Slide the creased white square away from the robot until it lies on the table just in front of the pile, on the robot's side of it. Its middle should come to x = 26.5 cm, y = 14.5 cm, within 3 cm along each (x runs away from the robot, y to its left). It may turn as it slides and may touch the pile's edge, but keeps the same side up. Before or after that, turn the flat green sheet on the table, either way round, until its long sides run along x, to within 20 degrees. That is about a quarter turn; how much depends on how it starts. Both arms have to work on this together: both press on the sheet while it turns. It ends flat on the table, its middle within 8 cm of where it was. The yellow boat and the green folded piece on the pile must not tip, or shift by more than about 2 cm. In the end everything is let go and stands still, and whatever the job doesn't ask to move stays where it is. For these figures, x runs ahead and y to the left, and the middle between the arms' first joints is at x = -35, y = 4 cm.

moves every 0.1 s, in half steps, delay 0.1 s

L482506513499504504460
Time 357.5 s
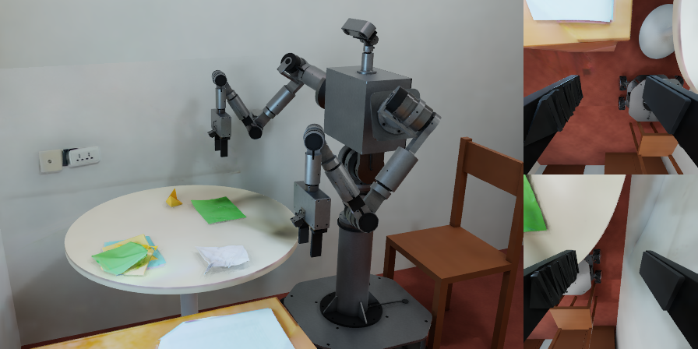C520 R457680799498600502464498593072e493661819 L532680587499600499468501595072e570663596

L464512523500506508460
L443518539499510513460
L426524551497514517464
L416526558498518520487
L413528561499518521500
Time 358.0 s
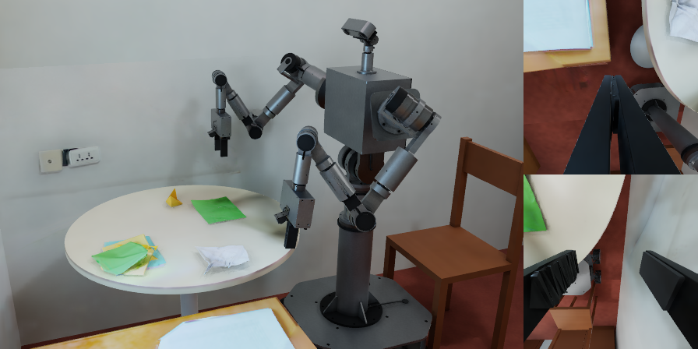C520 R457680799498600502464498593072e492661819 L513684598483599498478498598000e570664601

L409530563499516521500
L411530564498518520500
L411530564498518520500
L411532561498516520500e503500503
L412540560498516523500e506500494
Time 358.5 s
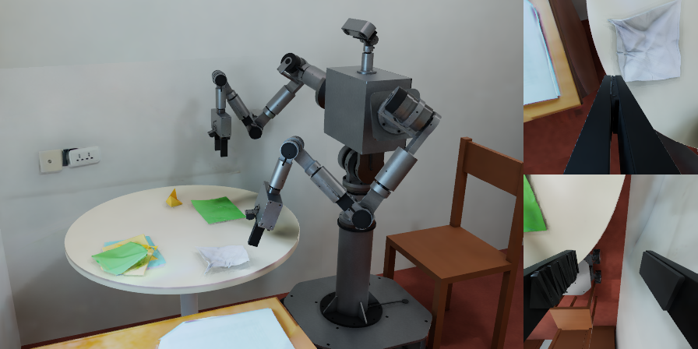C520 R457680799498600502464498593072e492661819 L484692618460592502497497600000e570666608

L415544560496518521500
L432542548496514516500
L443538539499512513500
L464532526500508508500e500496489
L476522516499506507500e498494482
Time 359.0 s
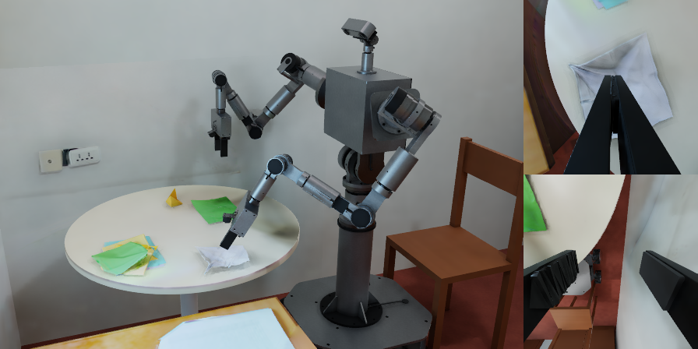C520 R457680799498600502464498593072e493661819 L469700630448585505508499600000e570666609

L490514504
L500508497
L501504499
L501504499
L503504497
L503504497
hold
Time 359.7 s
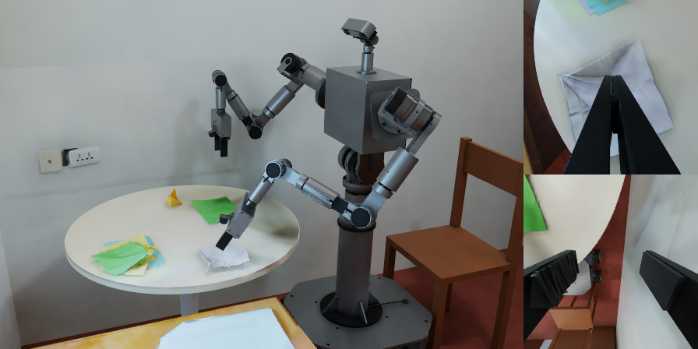C520 R457680799498600502464498593072e493661819 L467701630446584505509500600000e571665607

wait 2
L503518503
L507538507
L510538507
L507532507e507500487
L503518503e501496484
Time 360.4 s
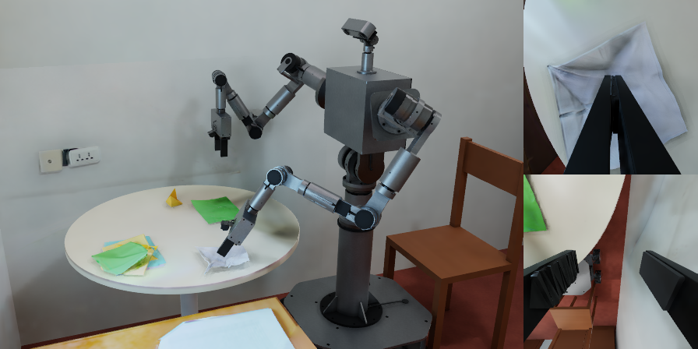C520 R457680799498600502464498593072e493661819 L468708632446584506510499600000e573666607

L503504500
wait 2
L500502500
L500504500
L500506500
L500506500
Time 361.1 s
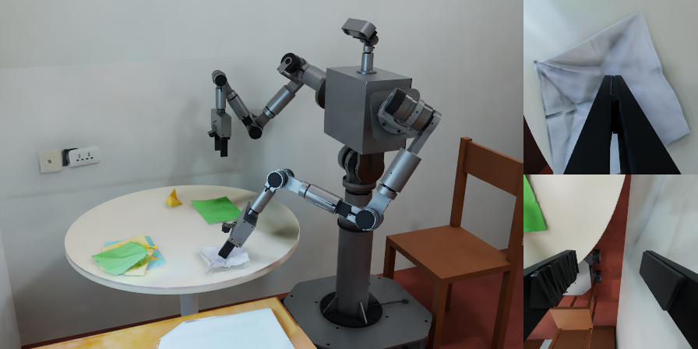C520 R457680799498600502464498593072e493661819 L469710632447584506510500599000e574666606

L500504500e495492485
L500504500e494492480
L500504500
L500506500
L500506500
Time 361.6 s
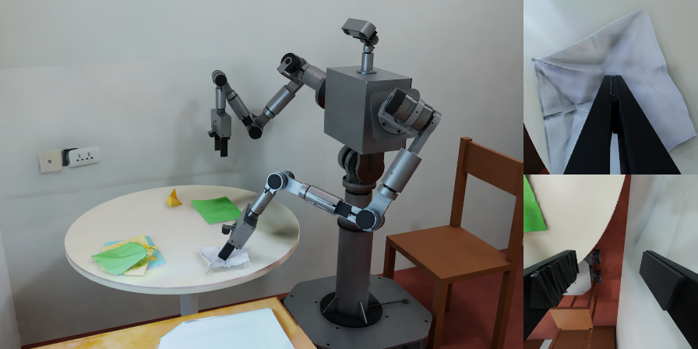C520 R457680799498600502464498593072e493661819 L468711632446584505510500600000e574665604

L500504500
L500504500
L500506500
L501506501e497494489
L500500500
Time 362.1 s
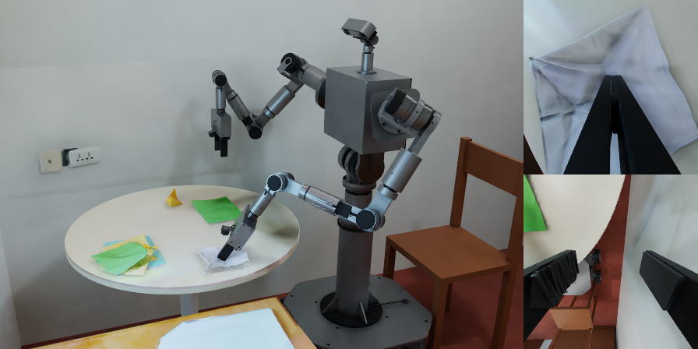C520 R457680799498600502464498593072e493661819 L468711632446584505510500600000e574665603

L500500500
L500500503
L501498501
hold
hold
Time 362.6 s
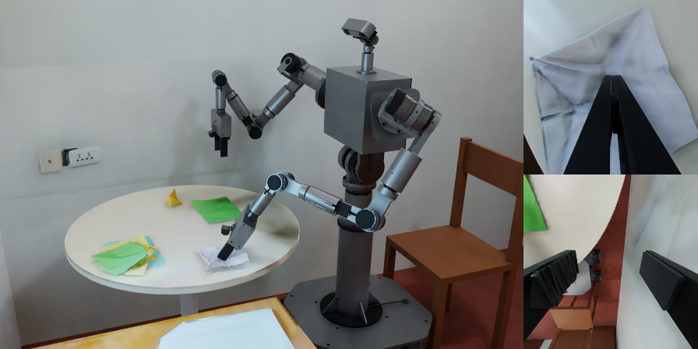C520 R457680799498600502464498593072e493661819 L468711632446584505510500600000e572665602

hold
L489500506
L478500512
L475500512
L476500513
L475498515
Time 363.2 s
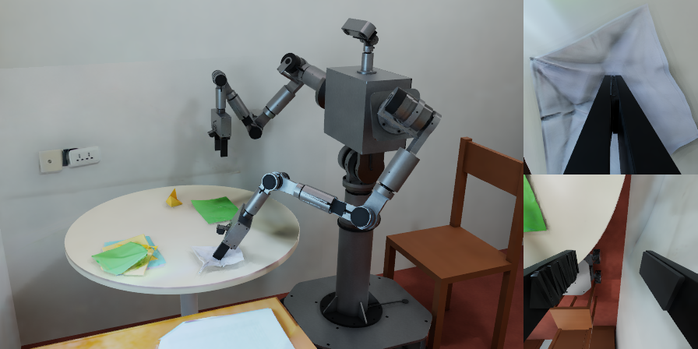C520 R457680799498600502464498593072e493661819 L463711633446584505509500600000e569663604

L475498515
L476498513
L479498510e479486496
L479500510e479484496
L478500515
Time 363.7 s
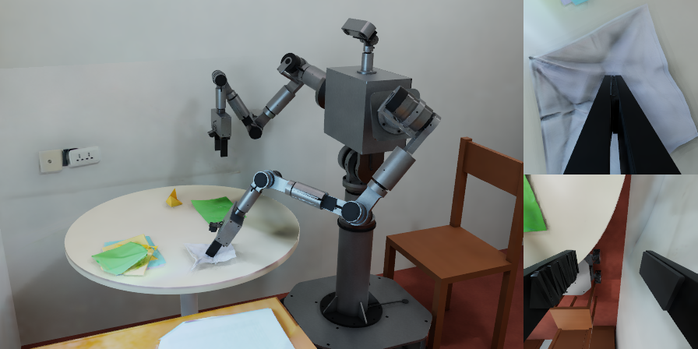C520 R457680799498600502464498593072e493661819 L457711638446584506510500600000e563660607

L476498513
L475498512
L475498515
L475498515
L475498515e475482503
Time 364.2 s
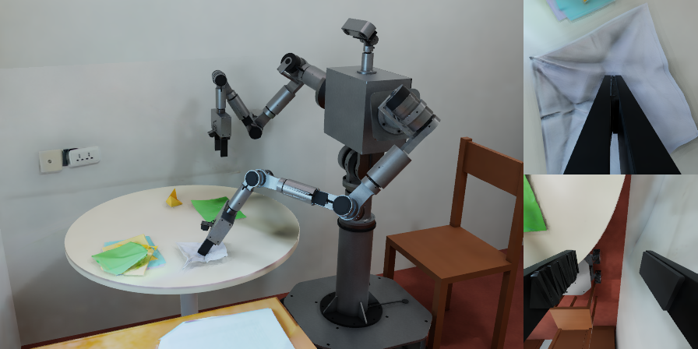C520 R457680799498600502464498593072e493661819 L450711640446584505509500600000e557657609

L480498512e479482499
L480500509
L476500510
L475498509
L475498515
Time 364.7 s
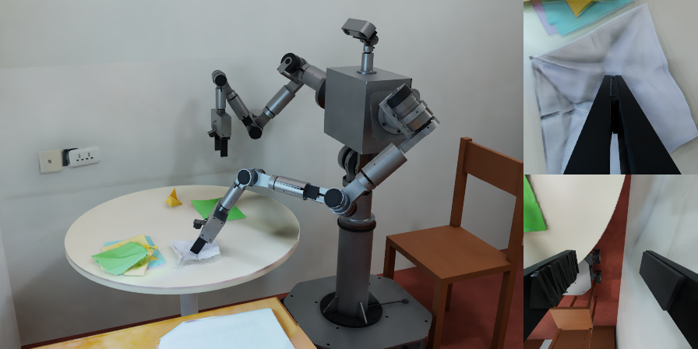C520 R457680799498600502464498593072e493661819 L444711643446584505509500600000e551652612

L475498515
L475498515e476476508
L476498513e476476508
L480498509
L490452504
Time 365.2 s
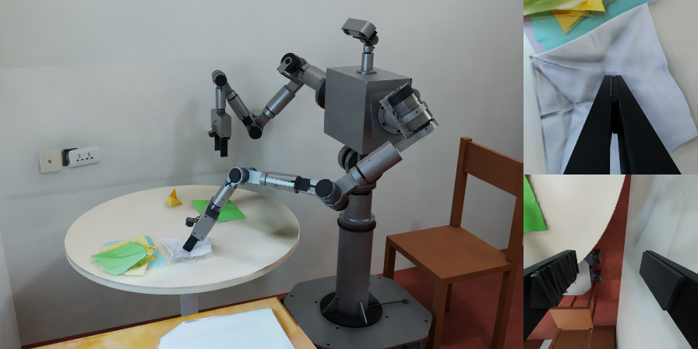C520 R457680799498600502464498593072e493661819 L438711647446584505509500600000e545648615

L499408501
L497440503
L494486500
hold
hold
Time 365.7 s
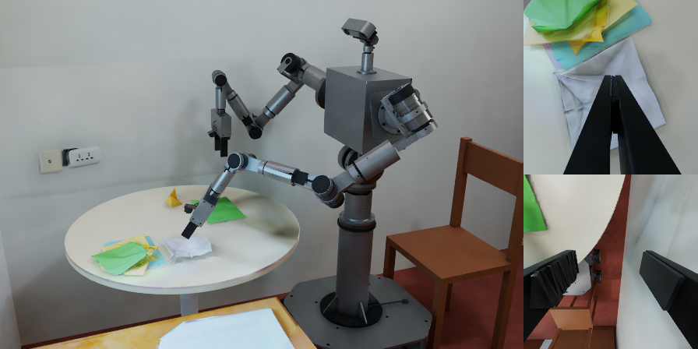C520 R457680799498600502464498593072e493662819 L438700648446584505510500599000e543645614

hold
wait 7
R502510480497498500460 L506498523496510501500
R504518462494498503460 L511498544492520503500
R507530438492496503460 L518498568489532506500
R510538421489494503464 L526498589486542506500
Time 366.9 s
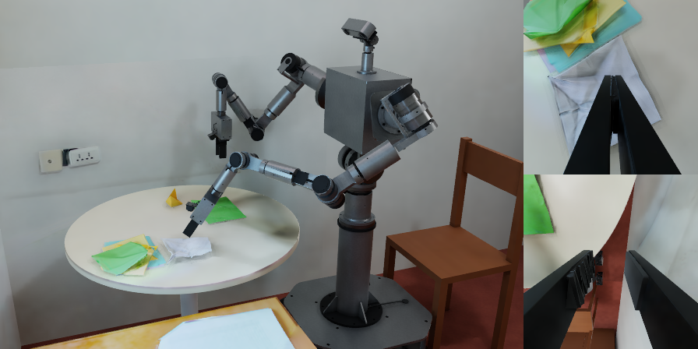C520 R457683791496600497462501593012e497664815 L440700656445583508524506597000e543645616

R512542409486494503487 L527498601482546507500
R512546401485494505500 L529496608482548510500
R514548402487494504500e548518471 L530496613482550507500e486484520
R515548401486494503500e546516475 L530498610482550507500e479476524
R515554406486492503500 L530510607480552509500
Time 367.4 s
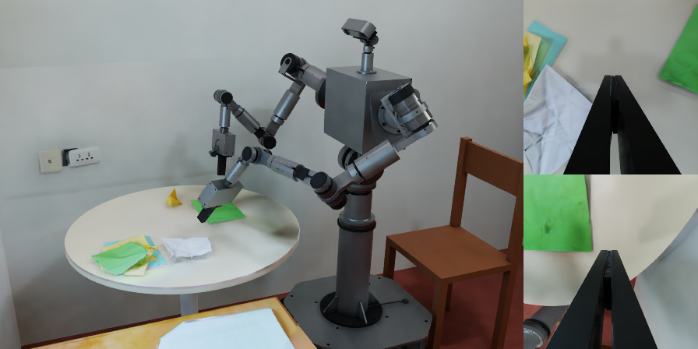C520 R459696765492598484457511590000e509669805 L449700685446582519563525573000e543645623

R515558409487492504500 L529522606480550509500
R513554426489494503500 L524532587485542507500
R509548442490496502500 L518538565487534504500
R508536460493498502500 L512532545492524503500e489482523
R507524473e503504517 L508524530494518503500e487480510
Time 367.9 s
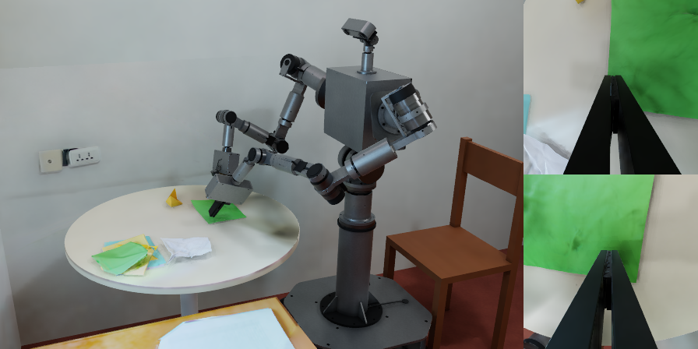C520 R461709746489596473452519586000e519672801 L455708707450582529584537541000e541642632

R503512486e492502517 L502514510494510503500
L501504499
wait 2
R500502500 L500502500
R500504500 L500504500
R500506500
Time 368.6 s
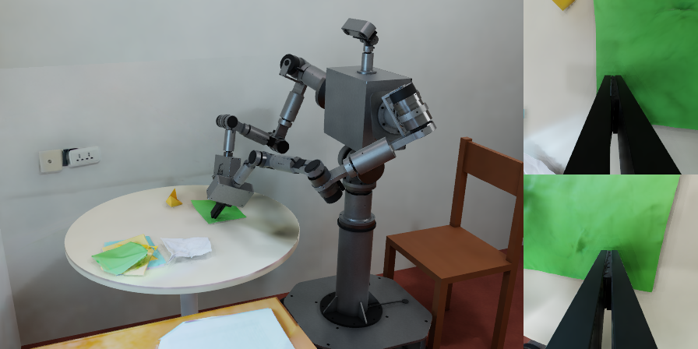C520 R462711744490596473452519586000e519672803 L455710709450582529585539536000e539640633

R501506501e493502519 L500504500e490486496
R501504501e492502520 L500504500e489484495
R499504501 L499504499
hold
R500504500
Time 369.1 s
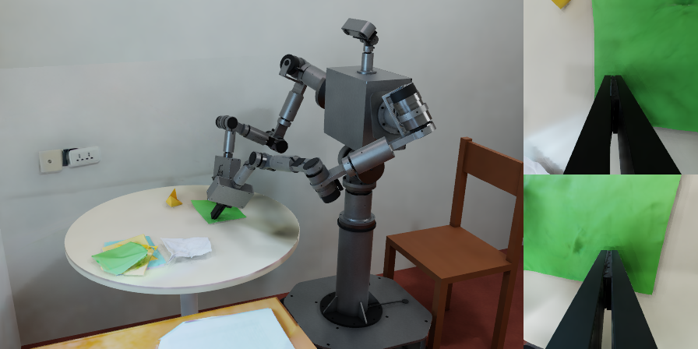C520 R462712744490596473452519586000e518672805 L455711709450582529585539536000e538638632

R500506500 Le491486495
R501506501e496500516 Le489482495
R501504501e493500516
R499506501
R500506500
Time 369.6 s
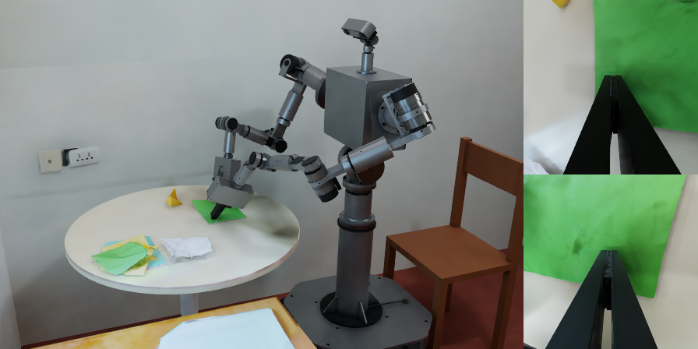C520 R462713744490596473452519586000e517672806 L455711709450582529585539536000e537637632

R500500500
R500500500
R501500501
R501498501
hold
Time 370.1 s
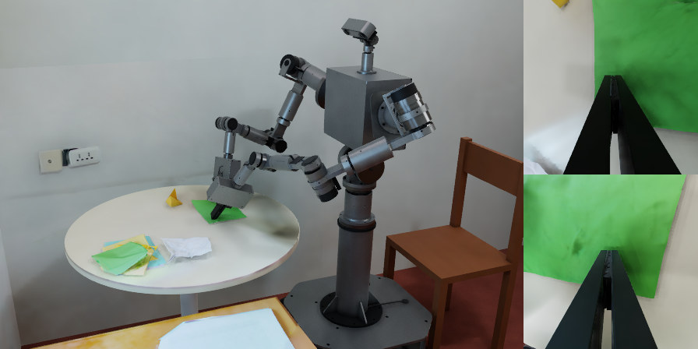C520 R462712744490596473452519586000e516672807 L455711709450582529585539536000e537637632

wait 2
L500502500
R500502500 L500504500
R492502500501484504500 L513504498507488496500
R483502503503470508500 L524502498514474491500
R487500504503482506500 L514502500510484496500
R486500503503482506500 L516504501511486494500e498498484
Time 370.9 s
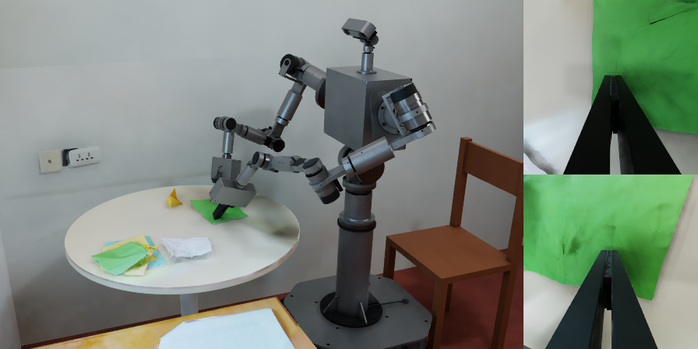C520 R460712744490596472441517579000e514672808 L458711709450581529581534548000e538639630

R482502502503470508500 L525502500515476490500e501502482
R487500502503482506500 L514500497508484494500
R487500502503482506500 L514502503510484496500
R482502499503470508500 L524502504515474493500
R487500499503482506500 L517502503511486494500
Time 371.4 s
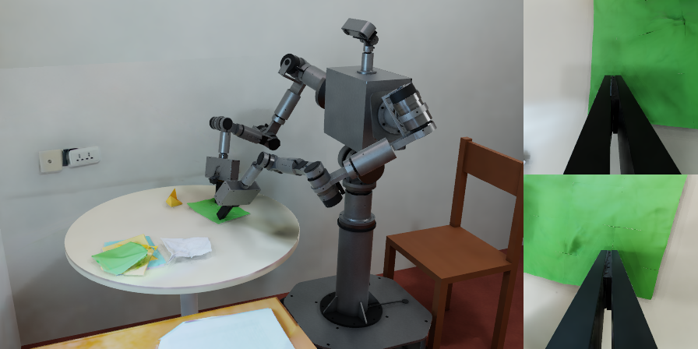C520 R457712744490596472422510562000e509670810 L463711708449581528571521568000e539640627

R487500499503482506500 L517504505510486493500e498498493
R482502496503470508500 L524502507514474491500e503502497
R487500499503482506500 L513500504510486496500
R489500497503482506500 L514504508511486494500
R484502493503470508500 L521504509515474490500
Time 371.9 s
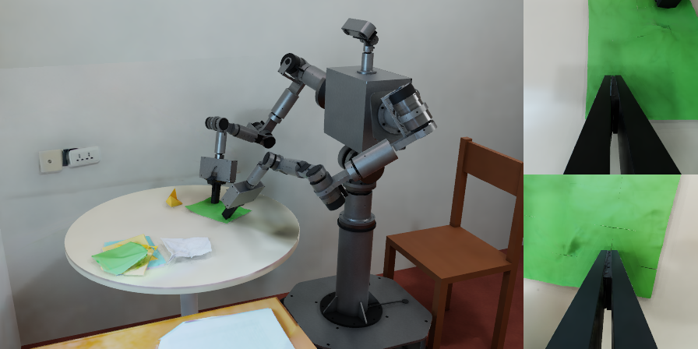C520 R453713743490596473411504546000e504668812 L467711709449581529559509580000e541643626

R489500495500482506500 L516502507508484494500
R489500495503482506500 L516502510510484496500
R483500492503470508500 L523502514517474491500e501502501
R481498488502466510500 L526502516517472488500e500500503
R484500488504468510500 L522500515515474490500
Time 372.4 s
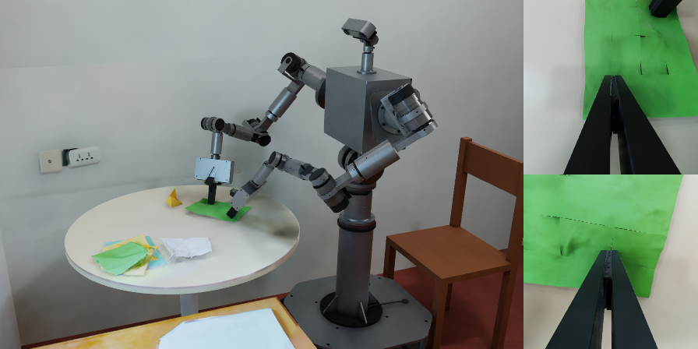C520 R450712740490596472402496521000e499666812 L472711712449581528539493592000e543646628

R484500485504468510500 L522500521518472490500
R483500483504466510500 L520502522518472490500
R486498483504466510500 L520502522518472490500e504502513
R487498482503468508500 L517500522518472490500e499498513
R487500482503468508500 L513500521515474490500
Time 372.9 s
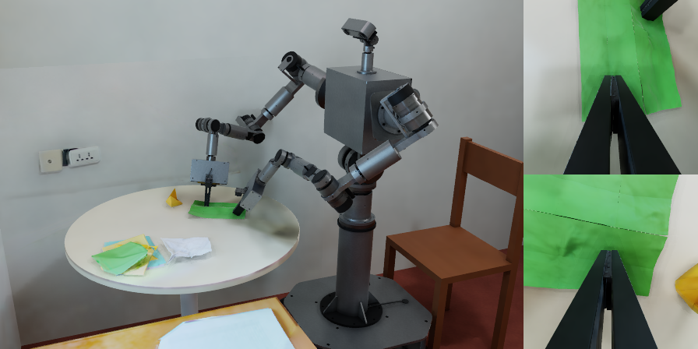C520 R446712736490596473402487489000e493663811 L477711718449581529512474596000e546648631

R490500482504470510500 L513502524515474490500
R494498489502482507500 L507502515511484494500
R496498487500482506500 L506500514510486496500e489488503
R494500486503478506500 L507502515511480494500e486484506
R494500486503480506500 L506500514510484493500
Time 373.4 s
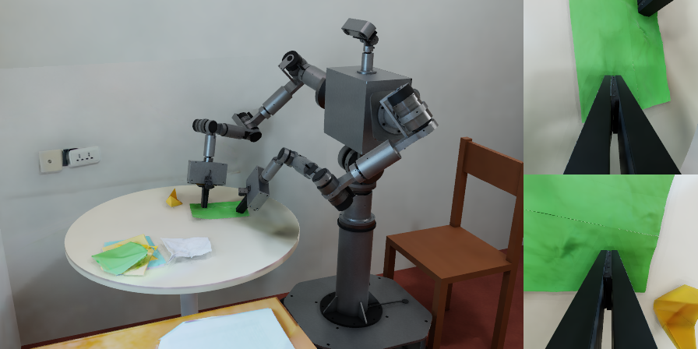C520 R444713733490596473408481466000e489661809 L479711722449581528491462592000e545647635

R497468492500488503500 L504468510506492497500
R500436497 L500436503
R497458497 L500460503e476474491
R499490499 L499490504e484482493
hold
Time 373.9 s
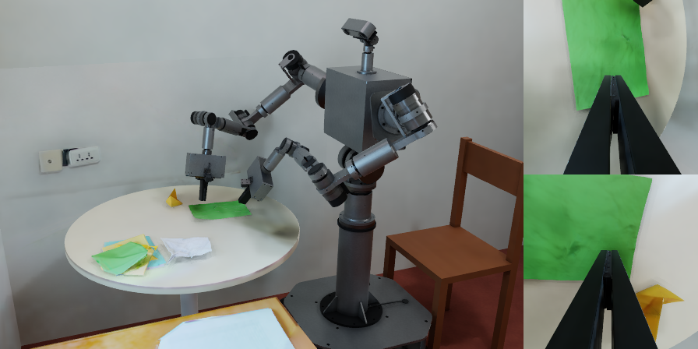C520 R443705731490596473410479461000e486658807 L481704725449581529487460591000e542643635

R500502500
R500500500
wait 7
R499482504506500497540 L504476487497500494540
R497464506513500496540 L509450476494500489540
R493438507518500495540 L515426453491500483540
R492420511521500493532 L523414433487500479532e455434463
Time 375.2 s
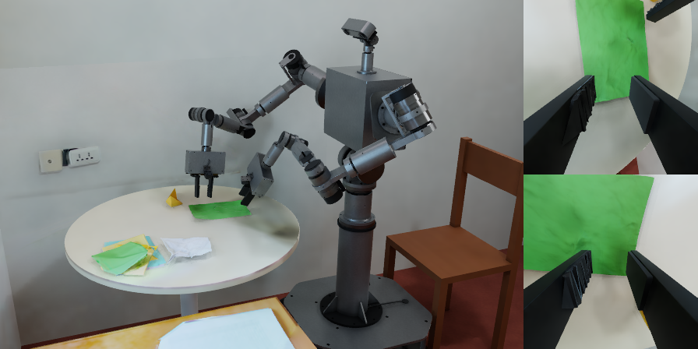C520 R444698734494598482409487459057e482653803 L484696718457587524483466593056e539638632

R492424514520500494515 L525426427488500480515e462440455
R489434517518500495500 L523442427491500483500
R490454516513500496500 L517466445496500487500
R490468513508500497500 L511478457496500493500
R494484506 L507490479
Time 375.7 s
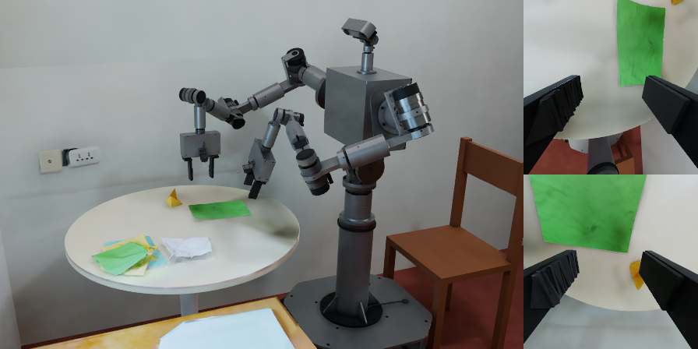C520 R442684739500600497409499459071e474643794 L490683701471594516479477595071e532629624

R499496499e504502490
Re507504493
hold
hold
hold
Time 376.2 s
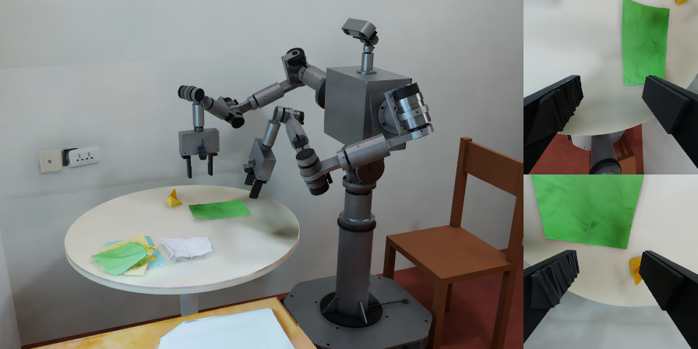C520 R441683739499600498409498459071e473642793 L490682700471594516479477595071e532628622

hold
hold
hold
hold
hold
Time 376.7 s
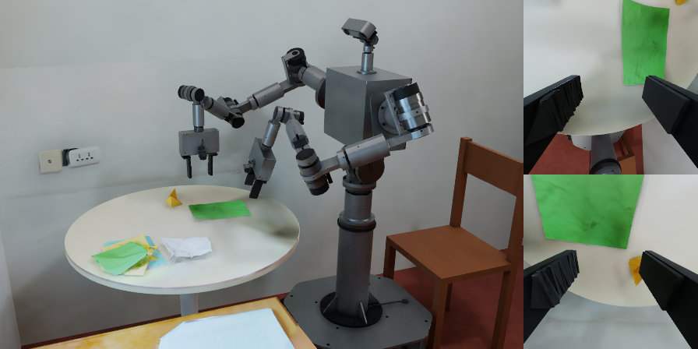C520 R441683739499600498409498459071e473642793 L490682700471594516479477595071e532628622

hold
hold
hold
hold
hold
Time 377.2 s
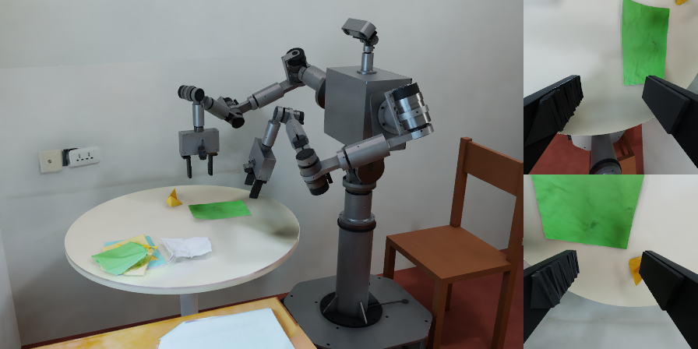C520 R441683739499600498409498459071e473642793 L490682700471594516479477595071e532628622

done
